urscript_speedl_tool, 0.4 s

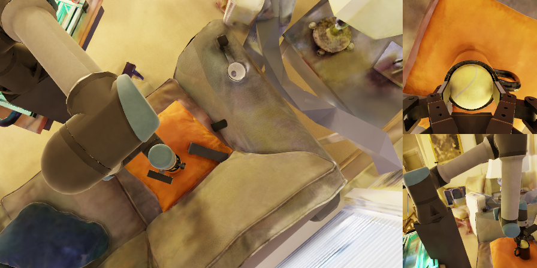R -125 1111 64, 0 100 -1, -95 0 32, 57. Camera 1350, 0 99 16, 100 0 0

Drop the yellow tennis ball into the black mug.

speedl(in_tool([-0.001, 0.002, 0.000, 0.00, 0.00, 0.00]), a=5)
rq_move(40)
